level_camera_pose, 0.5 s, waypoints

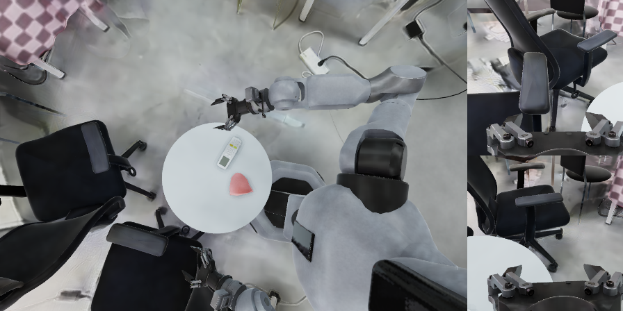R -81 835 215, -82 57 -8, -10 -1 99, 90. L -172 837 -317, -77 58 25, 33 2 94, 90. Camera 1010, 0 100 8, 100 0 0
R480709304418557492490499599090 L457709171423558525533502594090

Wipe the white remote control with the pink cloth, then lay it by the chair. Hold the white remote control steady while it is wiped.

R489717303420553471467501594076 L471715184431559542554502584090
